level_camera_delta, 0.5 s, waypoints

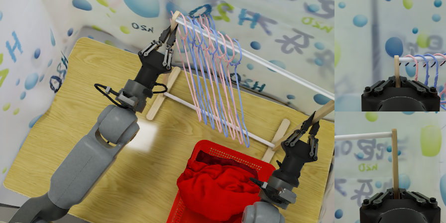R 383 913 272, 47 -14 87, 88 4 -47, 12. L 18 826 480, 47 -21 86, 88 4 -47, 10. Camera 1231, 0 96 30, 100 0 0

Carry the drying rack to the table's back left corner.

R506471512500496501493 L500469500500497500493
